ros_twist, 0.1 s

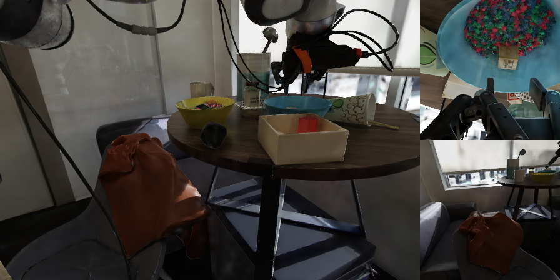R 711 -429 100, 54 22 -81, -48 87 -9, 46. Camera 67 -609 209, 75 56 -36, 58 -81 -5

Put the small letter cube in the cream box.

twist: {linear: {x: 0.001, y: -0.001, z: 0.005}, angular: {x: 0.00, y: -0.02, z: 0.03}}
gripper: {position: 0.047}
